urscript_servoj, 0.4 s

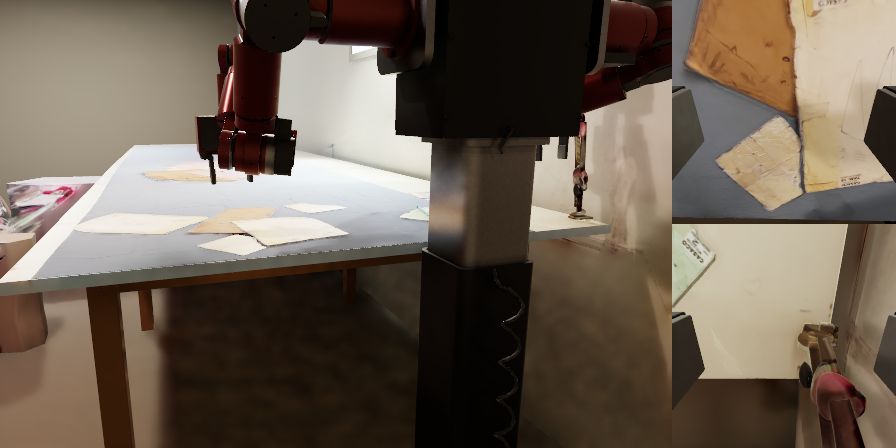R joints 155 -123 117 116 87 140 -76, 298 -434 169, -3 -3 -100, 3 -100 3, 78. L joints -115 -90 107 -115 -9 135 -25, 396 424 132, 5 -1 -100, 4 -100 2, 78. Camera -811 572 273, 92 -32 -21, -32 -95 0
servoj([2.7125, -2.1488, 2.0469, 2.0311, 1.5131, 2.4464, -1.3254]) # right
rq_move(0) # right
servoj([-2.0072, -1.5779, 1.8590, -2.0024, -0.1654, 2.3645, -0.4360]) # left
rq_move(1) # left

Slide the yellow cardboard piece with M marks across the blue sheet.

rq_move(4) # right
servoj([-1.9939, -1.5934, 1.9019, -1.9123, -0.1252, 2.1510, -0.5973]) # left
